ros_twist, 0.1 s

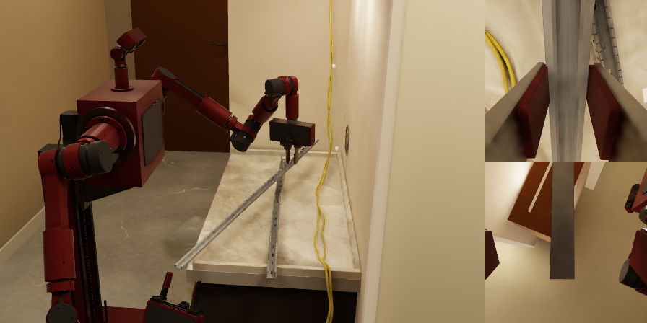R 264 -420 5, 19 45 87, -92 38 1, 85. L 539 254 122, 3 7 -100, -93 37 0, 23. Camera 559 -1715 829, -10 93 -34, 99 10 0

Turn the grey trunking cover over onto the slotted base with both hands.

right_twist: {linear: {x: 0.009, y: 0.000, z: -0.020}, angular: {x: -0.01, y: 0.04, z: -0.02}}
right_gripper: {position: 0.084}
left_twist: {linear: {x: 0.000, y: 0.000, z: 0.000}, angular: {x: 0.00, y: 0.00, z: 0.00}}
left_gripper: {position: 0.000}
